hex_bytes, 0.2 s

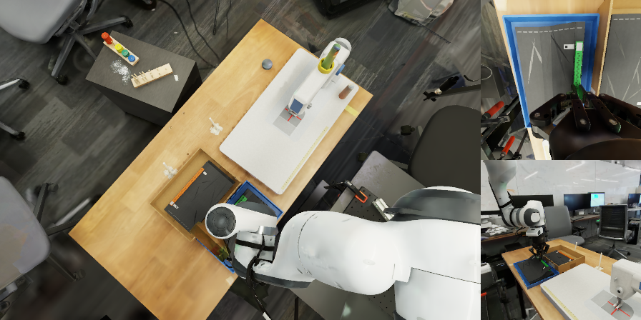R -42 944 -32, 0 100 -1, -75 1 67, 12. Camera 1007, 0 98 19, 100 0 0

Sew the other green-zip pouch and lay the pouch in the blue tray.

80081F842800800800FFF
